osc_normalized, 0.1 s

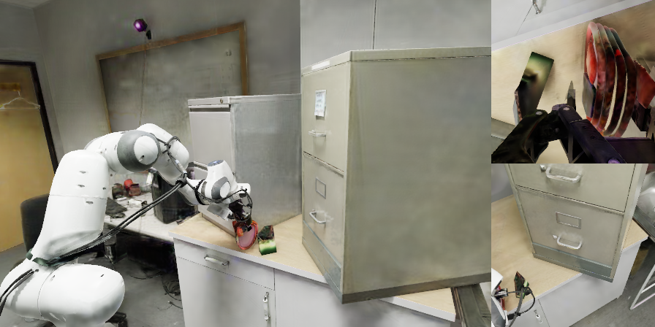R 711 36 113, 36 -10 -93, 28 96 0, 56. Camera -170 -598 659, 80 55 -23, 56 -83 -5

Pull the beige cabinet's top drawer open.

[-0.019, -0.005, 0.092, -0.010, -0.003, 0.021, -0.27]
